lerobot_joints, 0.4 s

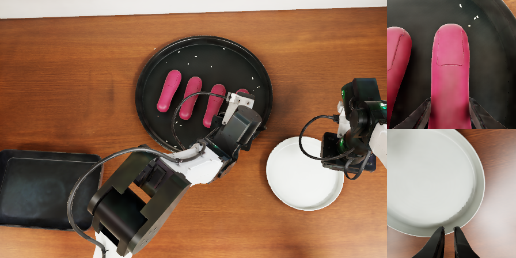R joints 0 90 64 -66 -1 12, 266 -247 115, -2 1 -100, -20 -98 -1, 9. L joints -41 120 63 11 -20 -16, 409 -41 36, 70 -19 -69, -28 -96 -2, 31. Camera 29 37 925, 37 3 -93, 0 -100 -3
{"right_j1.pos": -0.1, "right_j2.pos": 90.4, "right_j3.pos": 64.5, "right_j4.pos": -65.8, "right_j5.pos": -0.5, "right_j6.pos": 11.9, "right_grip.pos": 10, "left_j1.pos": -40.9, "left_j2.pos": 120.2, "left_j3.pos": 63.2, "left_j4.pos": 11.2, "left_j5.pos": -19.8, "left_j6.pos": -16.1, "left_grip.pos": 32}

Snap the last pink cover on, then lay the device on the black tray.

{"right_j1.pos": -0.1, "right_j2.pos": 90.4, "right_j3.pos": 64.5, "right_j4.pos": -65.7, "right_j5.pos": -0.5, "right_j6.pos": 11.9, "right_grip.pos": 11, "left_j1.pos": -40.8, "left_j2.pos": 122.2, "left_j3.pos": 63.4, "left_j4.pos": 14.1, "left_j5.pos": -20.4, "left_j6.pos": -16.4, "left_grip.pos": 19}
